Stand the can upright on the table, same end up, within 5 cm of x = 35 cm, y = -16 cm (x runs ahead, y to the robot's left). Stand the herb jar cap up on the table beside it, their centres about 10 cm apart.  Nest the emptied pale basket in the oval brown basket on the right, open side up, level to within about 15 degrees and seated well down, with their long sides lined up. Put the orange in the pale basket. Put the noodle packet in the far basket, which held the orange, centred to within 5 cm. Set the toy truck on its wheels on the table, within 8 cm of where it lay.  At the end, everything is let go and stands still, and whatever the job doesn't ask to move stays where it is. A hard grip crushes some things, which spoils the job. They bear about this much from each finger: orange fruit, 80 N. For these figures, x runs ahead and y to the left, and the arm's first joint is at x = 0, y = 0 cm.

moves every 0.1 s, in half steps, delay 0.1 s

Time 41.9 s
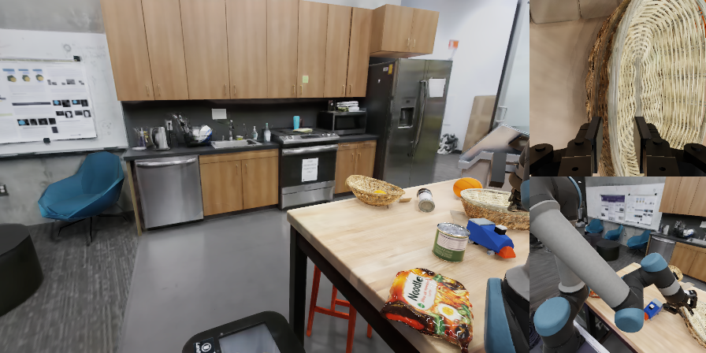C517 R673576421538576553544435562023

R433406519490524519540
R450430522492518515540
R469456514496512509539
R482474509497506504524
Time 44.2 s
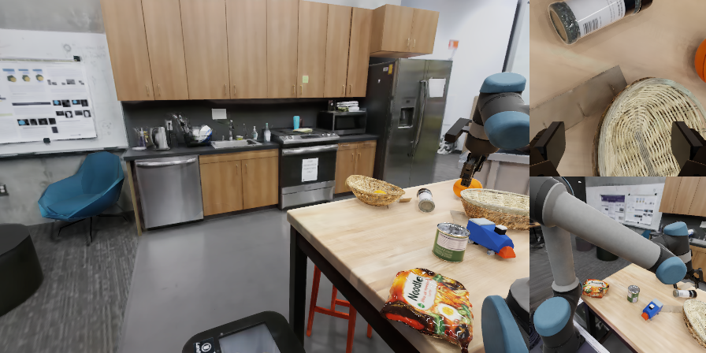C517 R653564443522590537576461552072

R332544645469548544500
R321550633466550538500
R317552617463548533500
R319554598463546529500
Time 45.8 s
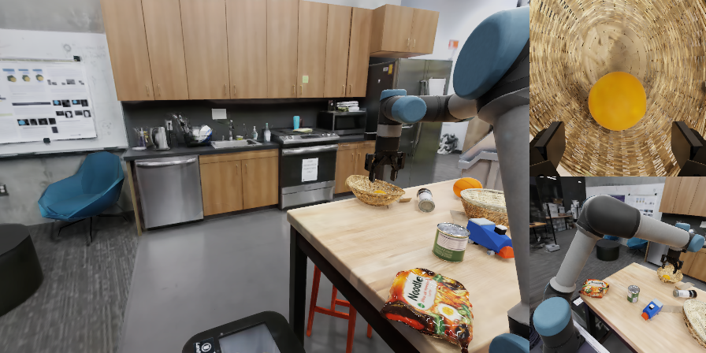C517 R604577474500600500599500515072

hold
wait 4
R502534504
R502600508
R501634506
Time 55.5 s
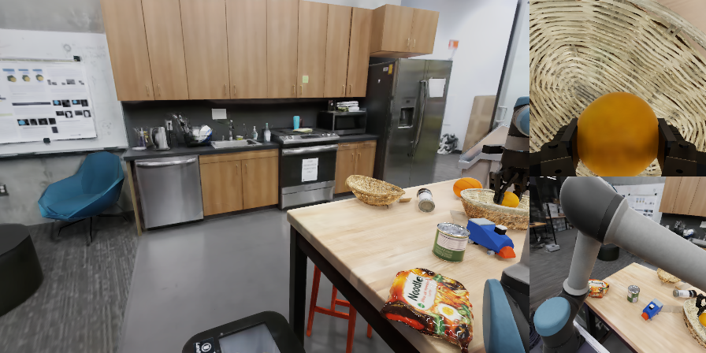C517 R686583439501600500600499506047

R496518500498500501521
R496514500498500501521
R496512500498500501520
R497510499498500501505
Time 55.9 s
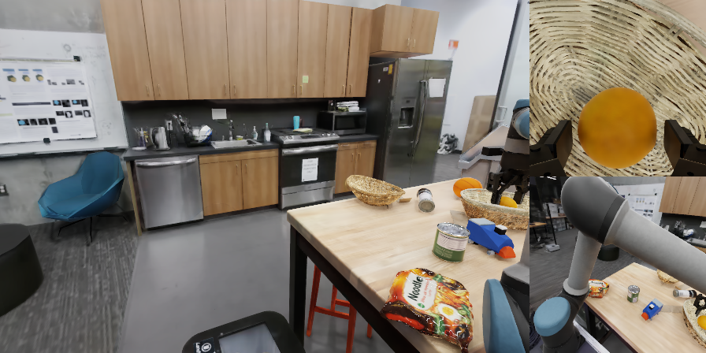C517 R686585440501600501600499506065

R497508499
R497506499
R497504499
hold
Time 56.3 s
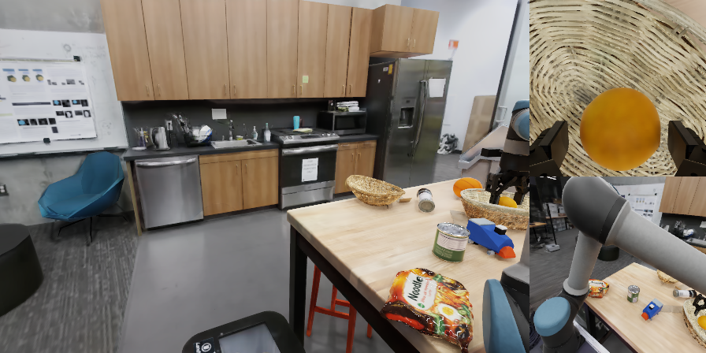C517 R685586440501600500600499506068

hold
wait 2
R502450499
R502402499
R473374517490512503500
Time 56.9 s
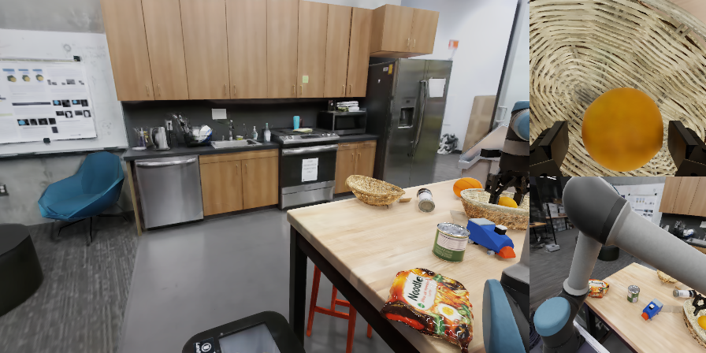C517 R685585439500600500600500506068

R445358533481526503500
R445388533481524503500
R457420525486520503500
R472454515492512502500
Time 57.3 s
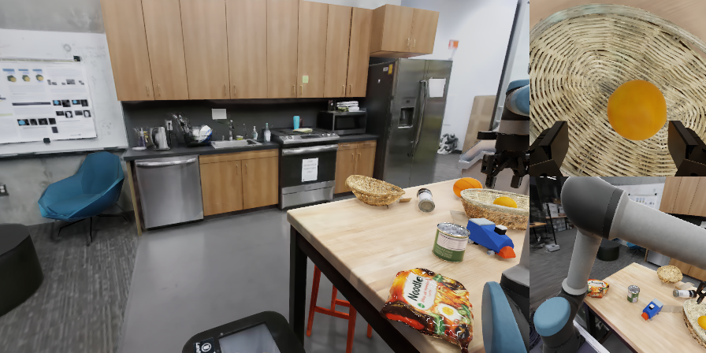C517 R681571442499600494600501499068

R486474507496506500500
R494486506
R499492503
R501496502
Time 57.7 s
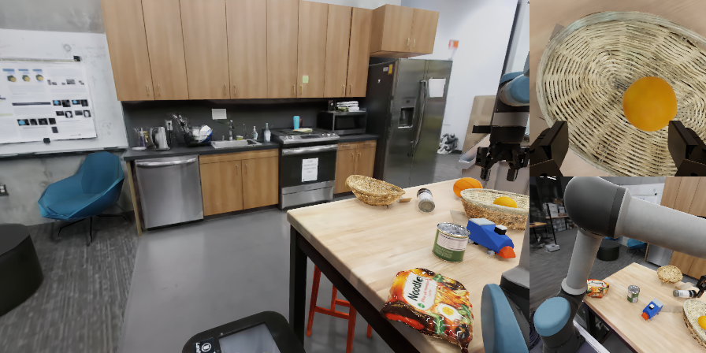C517 R678567443498600491600502495068

hold
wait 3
R495504507499502503500
R475512525494510506500
R444522548487520509500
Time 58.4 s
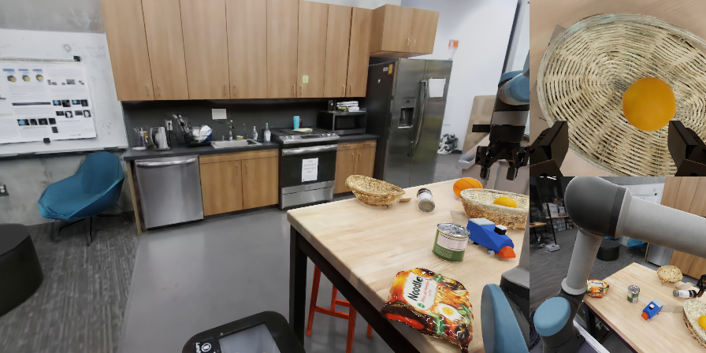C517 R678566444498600491600501495068

R407536572478532514500
R371548591469544514500
R345558600460550514500
R328562598455554510500
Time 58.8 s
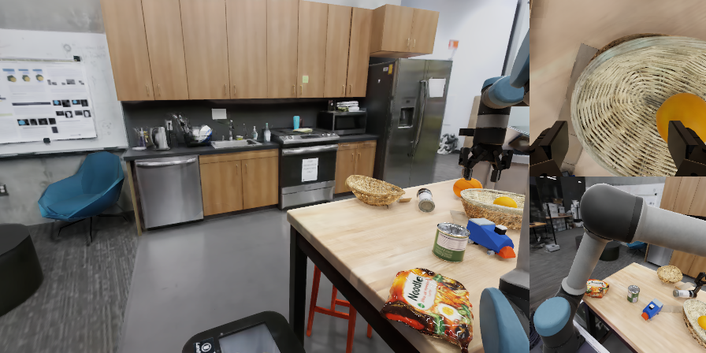C517 R669570451492598484598505483068

R326562585454552506500
R340556569456546503500
R372546549464536501500
R412530531475524500500
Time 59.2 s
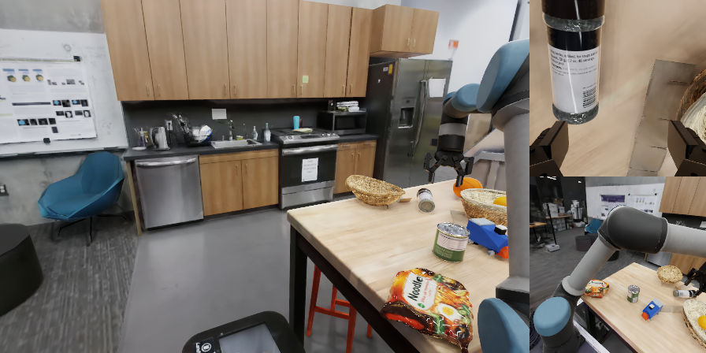C517 R649577462483593469592504462068

R448518516486514499500
R472510508493506499500
R486504503
R492502502
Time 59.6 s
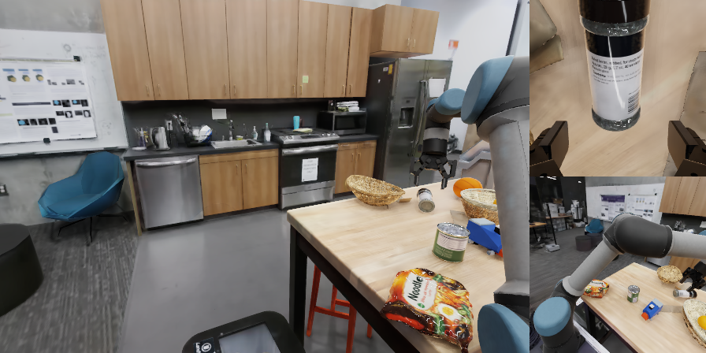C517 R641580465481591463589500455068

R496502500
hold
hold
hold
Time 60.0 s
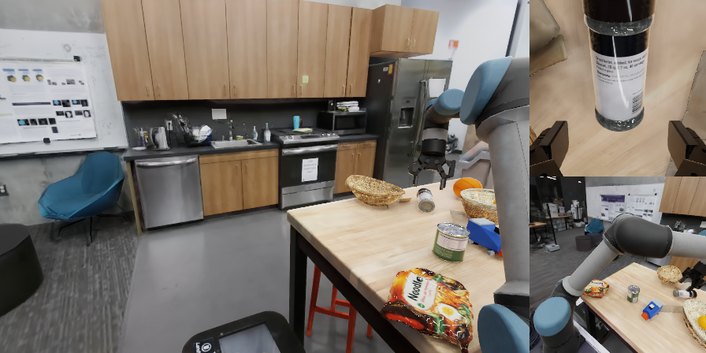C517 R640580465481591462589500454068

hold
R501530497
R499588494500498500500
R499618489
R499606489
R500576491
R501544493
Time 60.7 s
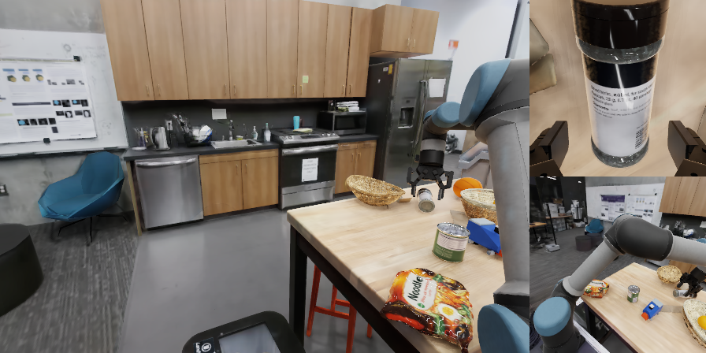C517 R640591465481591462589500455068

R500524496
R501512497
R501506497
R502504499
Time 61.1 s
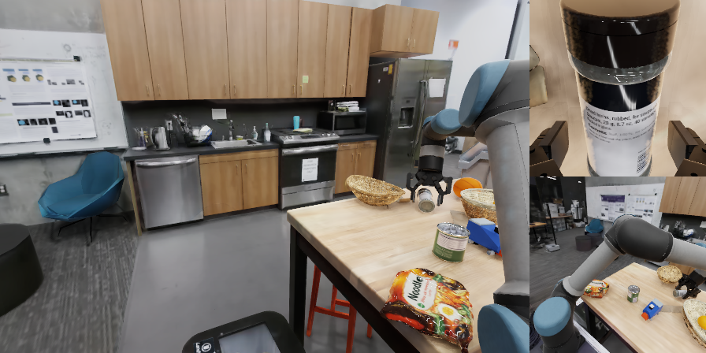C517 R640595464481591462589500455068

hold
hold
hold
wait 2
R500498500500498500460
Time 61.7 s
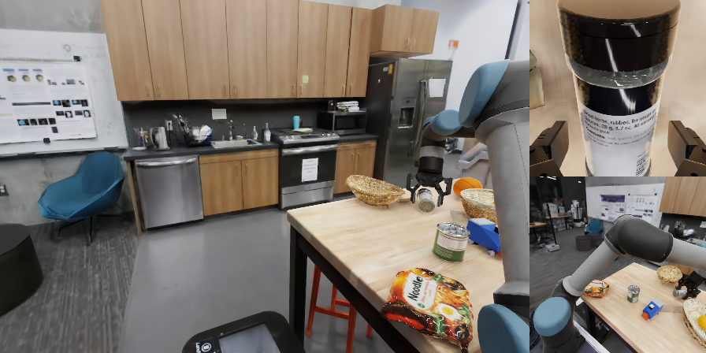C517 R640596464481591462589500455068

R500498500500498500460
R500498500500498500460
hold
R500498500500500500460
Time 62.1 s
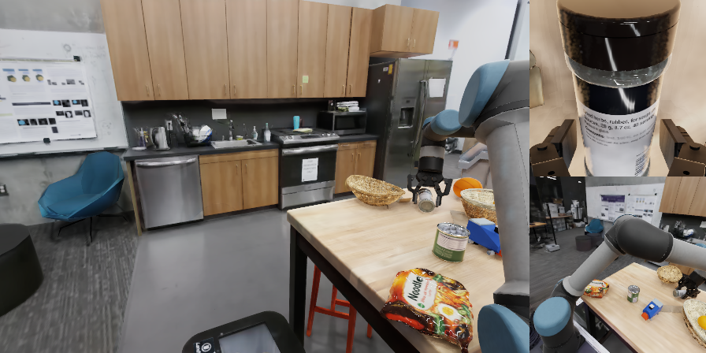C517 R640596464482591462590500456051

R498498501500500500460
R498500501500500500460
R498500501500500500460
hold
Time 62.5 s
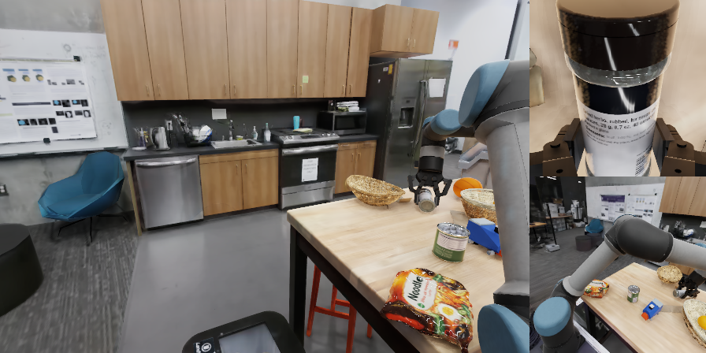C517 R640595464482591462590500456045

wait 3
R500470500
R500440500
R500412500
R500390500
R480376475512506489490
R460370451525510478490
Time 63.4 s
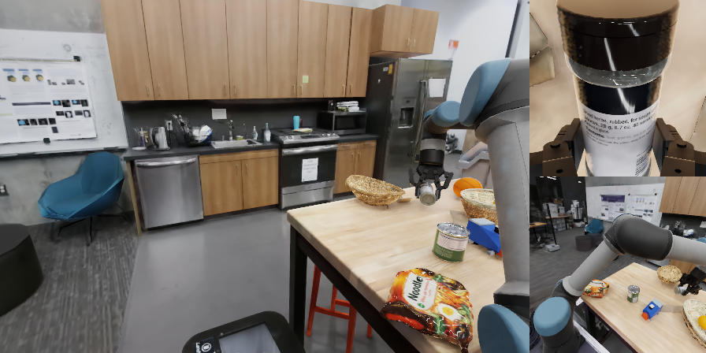C517 R640587464482590461590500456045

R439368428535514468490
R426368410542518460490
R440400425535514468490
R437400420536516465490
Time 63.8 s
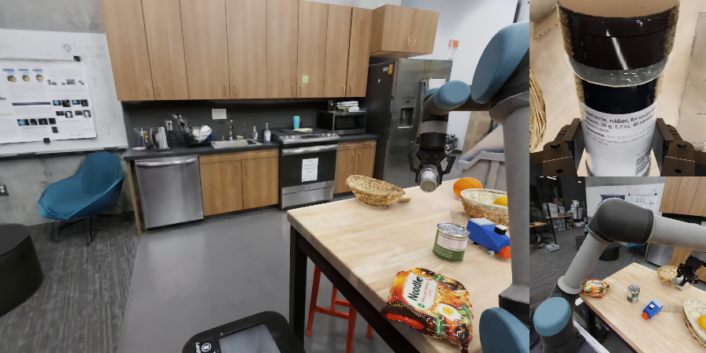C517 R634572457491596473587495451045

R436400416538516464490
R449420434531512472490
R463442452523508479490
R478464471514506488490
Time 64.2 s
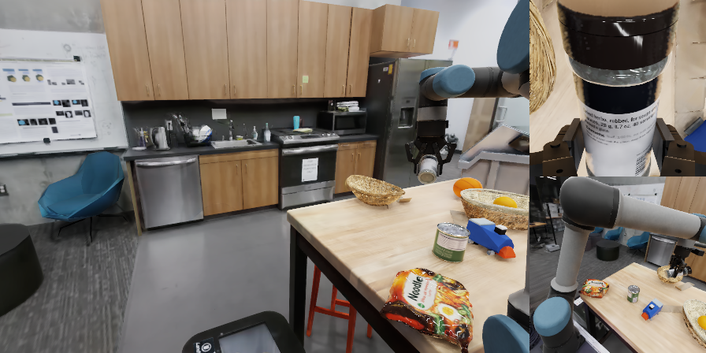C517 R626561448503599487583491445045

R489480483508502494490
R495488491
R499492494
R500494496
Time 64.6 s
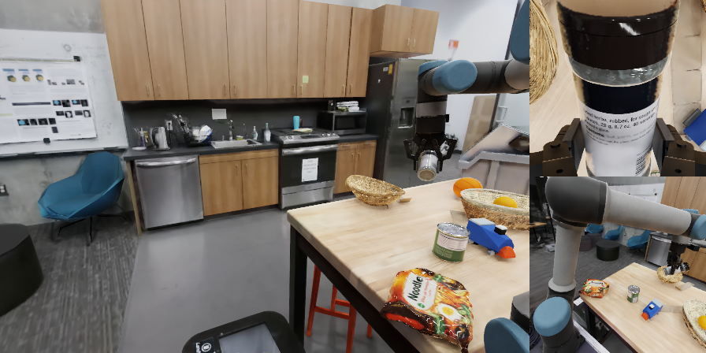C517 R624559446506599491582490443045

hold
hold
hold
hold
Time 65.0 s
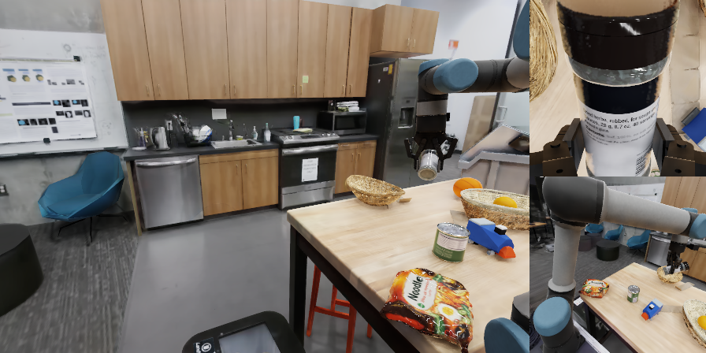C517 R624558445507599492582490443045

hold
R499508503499502498490
R495522503501502493490
R488544502501504481490
R480570501506508469490
R470592498511510456490
R460610492518514445490
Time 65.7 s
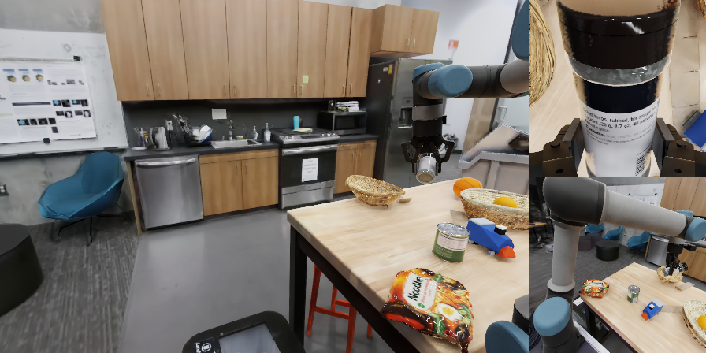C517 R623562445513599493580485442045

R449618484527516436490
R440618473538520430490
R433610459548520427490
R429594443557522429490
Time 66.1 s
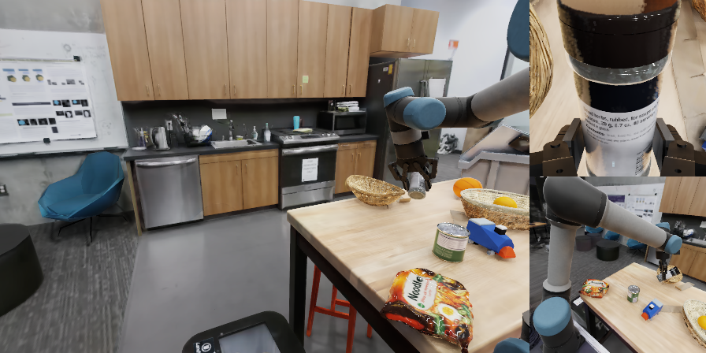C517 R618575444538593501571472435045

R427576426568520432490
R427556409576518437490
R431534396579516445490
R438516388581512453490
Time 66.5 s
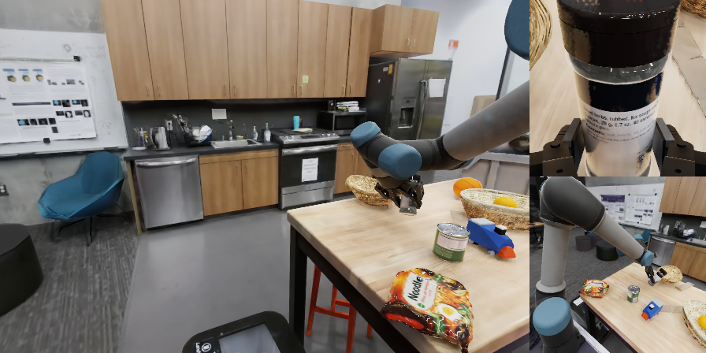C517 R609585436563575519556473422045

R446502386576510460490
R456492392569506468490
R467486404558504476490
R477488426543502484490
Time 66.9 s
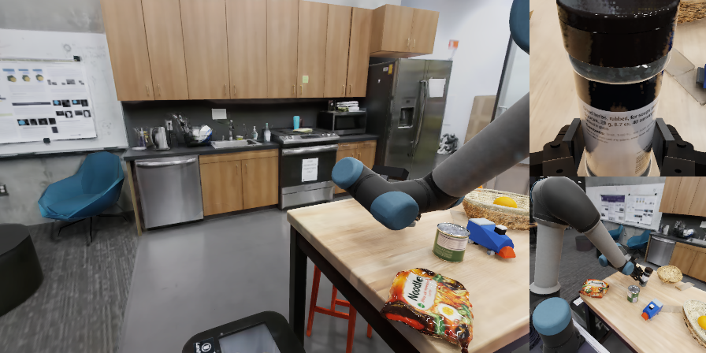C517 R602585423576553537549490413045

R487492450528502490490
R493496470517500493490
R496500484508500498490
R498502492
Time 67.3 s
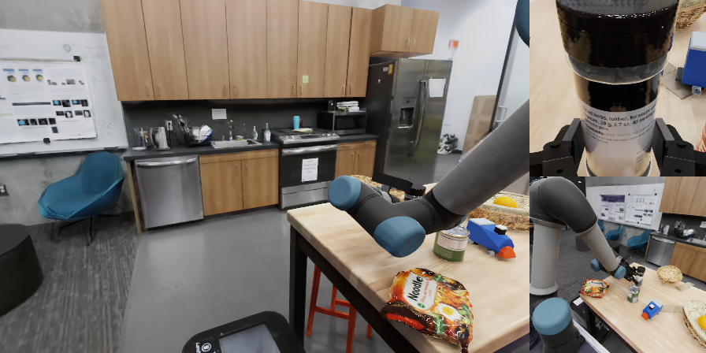C517 R600584416579543543548500412045

R498504496
R499504498
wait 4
R500514500
R500524500
R500536500499500498490
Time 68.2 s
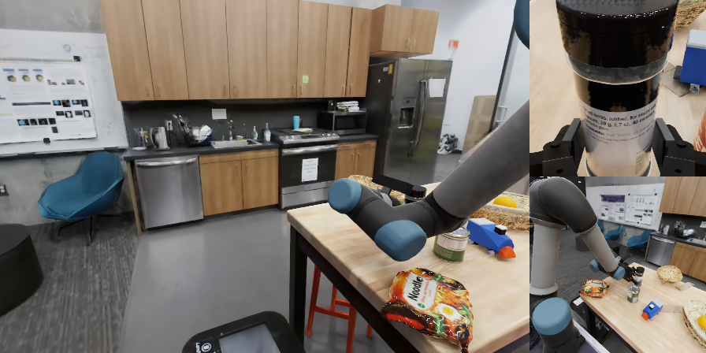C517 R600584415579542544548501412045

R500542500
R500538500
R500528500501502497527
R500516500502502499527
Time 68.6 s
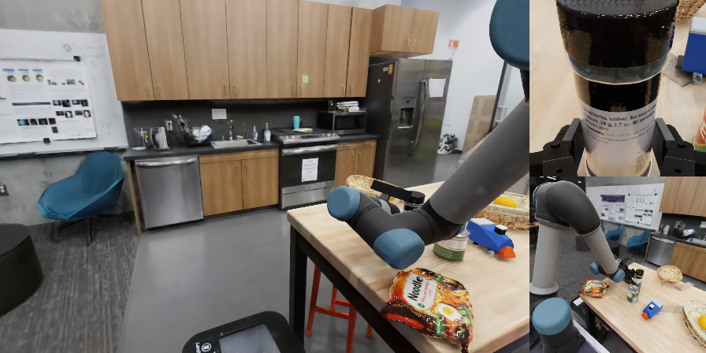C517 R600589415579542544548500412045

R500508500500502500527
R501504502500500500527
R501500502500500500527
R501500502500500500512
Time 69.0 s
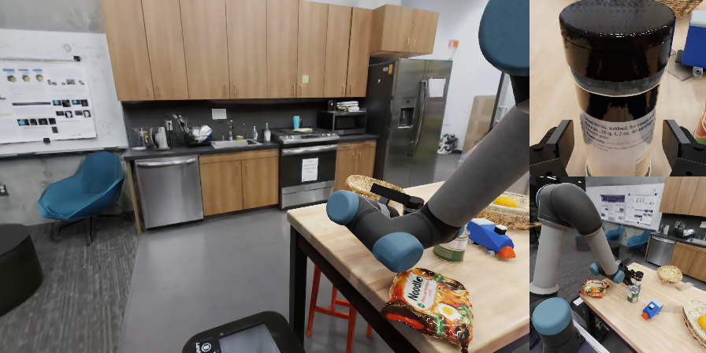C517 R600591415580542543547501412066

hold
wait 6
R481480490
R459460479
R440442468
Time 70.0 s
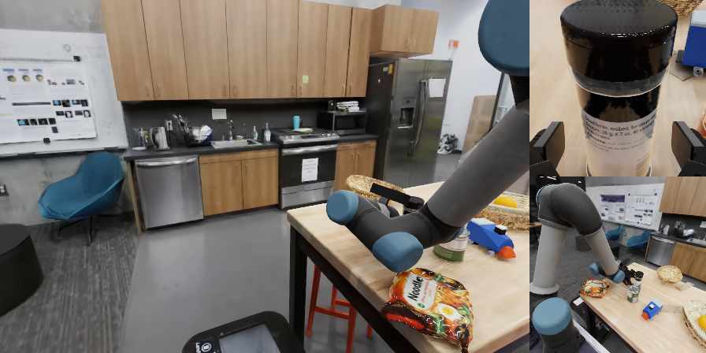C517 R599590415580542543547500412073

R427428460
R423410436487494493512
R424394416474488484512
R426382399461484478512
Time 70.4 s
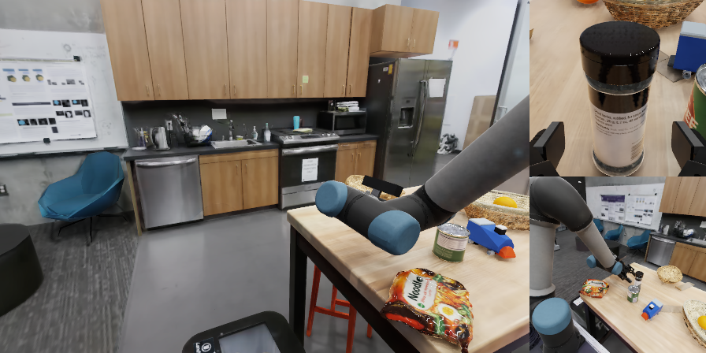C517 R592583411580542542548498412073

R429376386454480472512
R448402410463484477500
R465430435474490484500
R481458460486494491500
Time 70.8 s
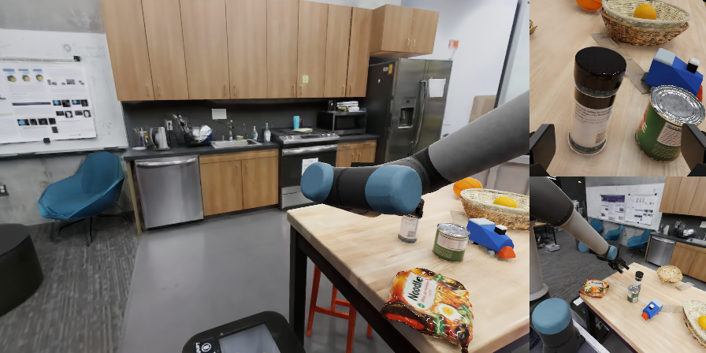C517 R584570399581541541552478418085

R489476479494496497500
R494488489
R494492494
R496496497
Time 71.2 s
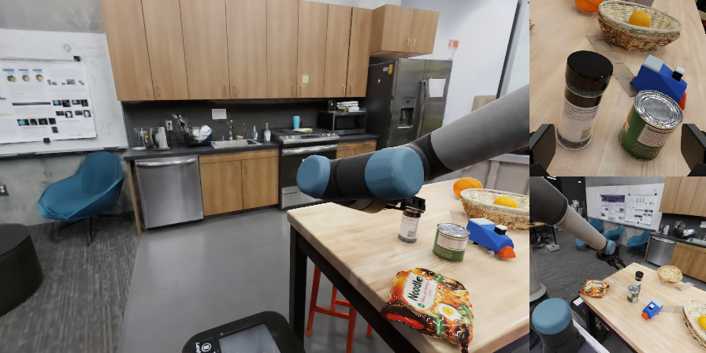C517 R582566396582541540553473420085

hold
hold
hold
hold
hold
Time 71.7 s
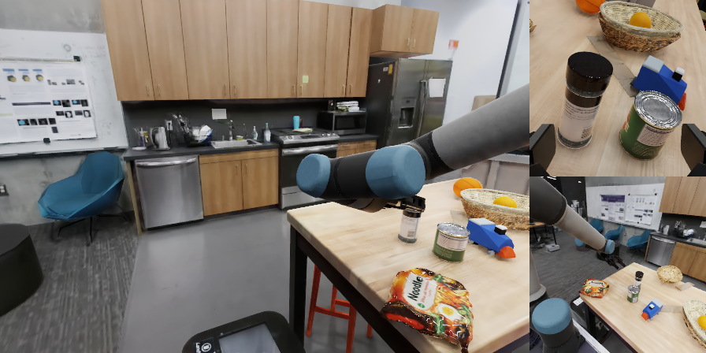C517 R581566395581541541554473420085

R490510494492498497500
R460534471472488490500
R420566434444476480500
R380594385413462464500
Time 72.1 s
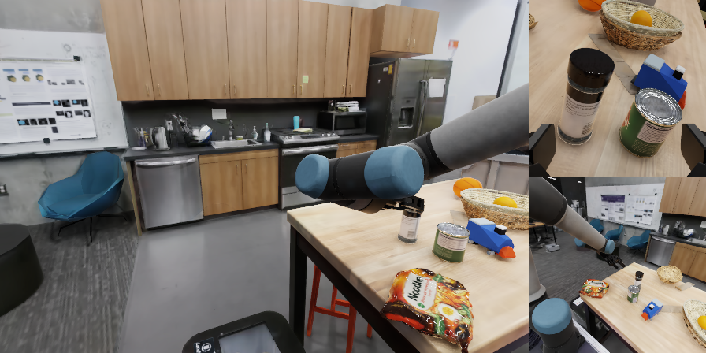C517 R580567394581542541555470422085

R358612333388450451500
R385590355407458456500
R392584322397456446500
R408570300397458437500
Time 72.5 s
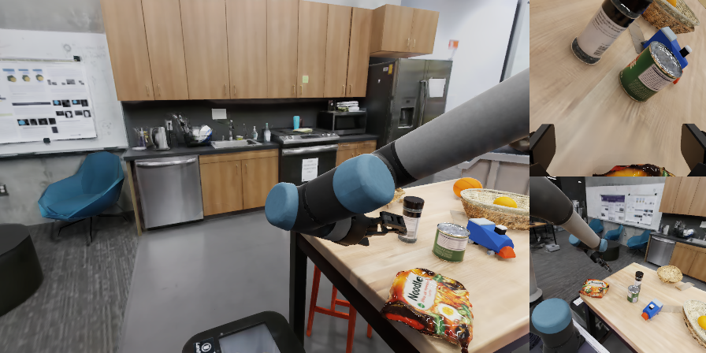C517 R565579379581544538558436451085

R420556284395458429500
R437540291404464429500
R458524330425472440500
R477512383451482458500
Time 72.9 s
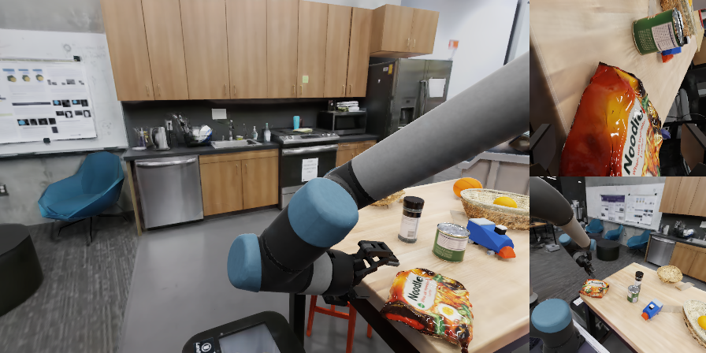C517 R554586355586538535543410493085

R488506430473490474500
R495502464486494487500
R498502483494498492500
R498502492
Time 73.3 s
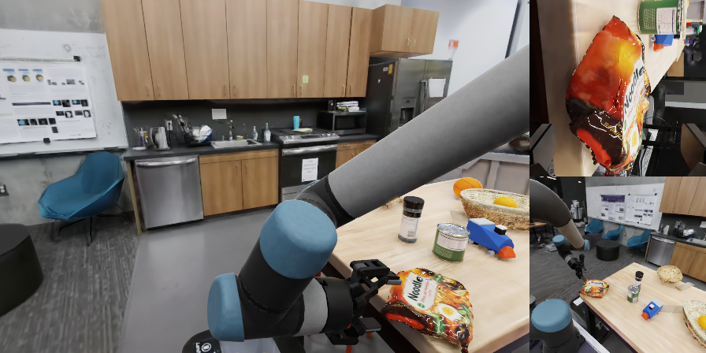C517 R552587344588532535530405510085

R500502496
R499500498
hold
hold
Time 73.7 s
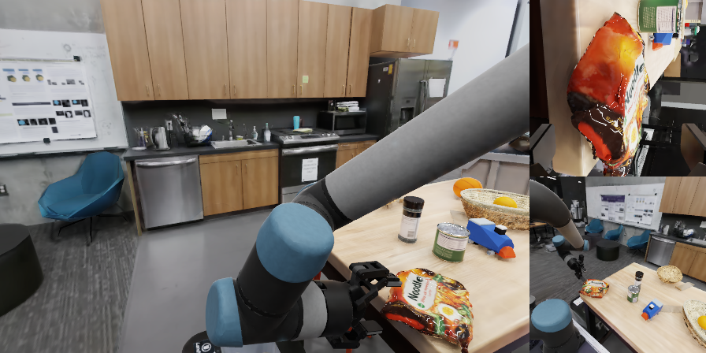C517 R552587343589531535528405511085

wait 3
R504510498
R508520494
R508532494
R506540494
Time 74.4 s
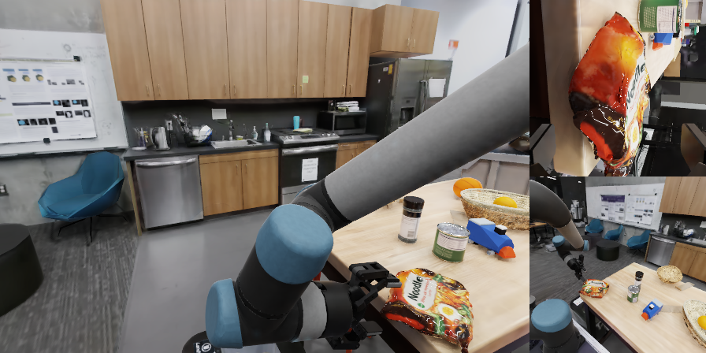C517 R552588343589530535529405511085

R504546495
R504540498
R514530501
R526520507
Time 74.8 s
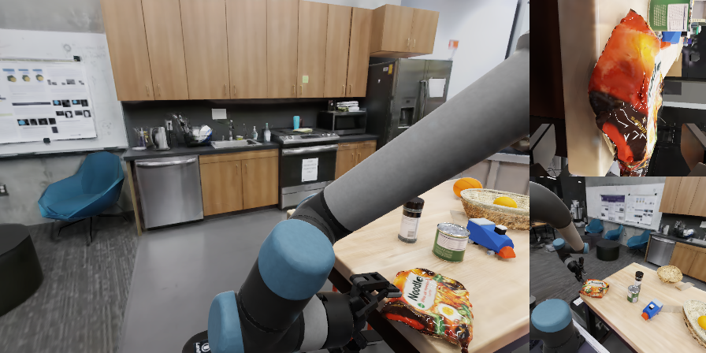C517 R553593342589531535529405511085

R535512511
R544506515
R547502516
R548500518
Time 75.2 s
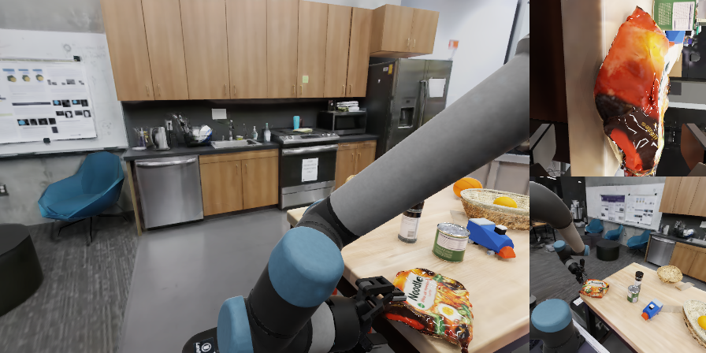C517 R556595343589530535528405511085

R546498519
R534498514498498501460
R523498510498498501460
R514498506498498501460
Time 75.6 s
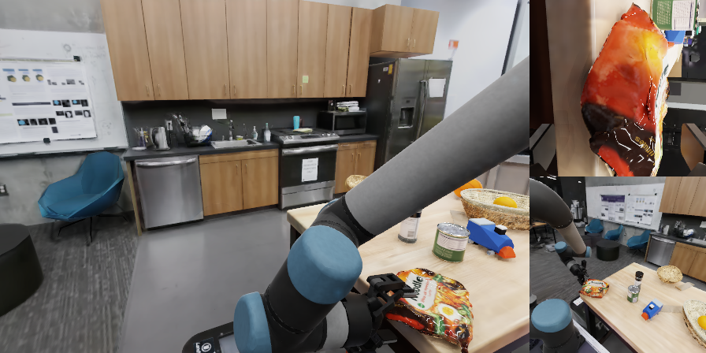C517 R561595345589530535528405511085

R509498504
R505498502500500500460
R504498500500500500460
R503498501500500500460
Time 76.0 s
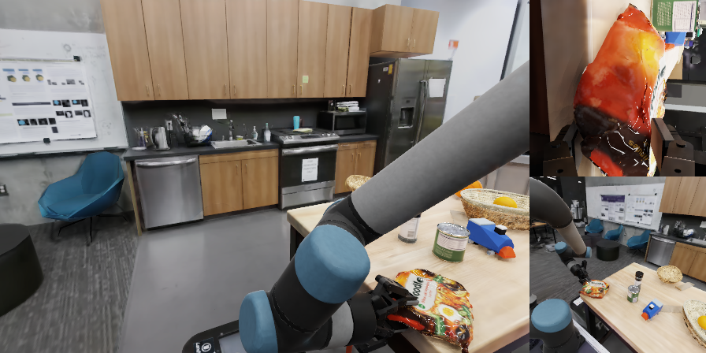C517 R562595346588531535529405512045

R502500499500500500460
R500500500500500500461
R500500500500500500461
R498500501500500500461
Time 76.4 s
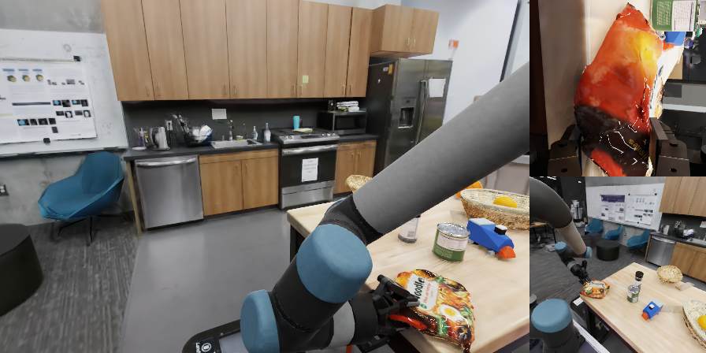C517 R563594346588531535529405512038

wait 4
R498456501
R500410500
R508384532496486505490
R518370565491470509490
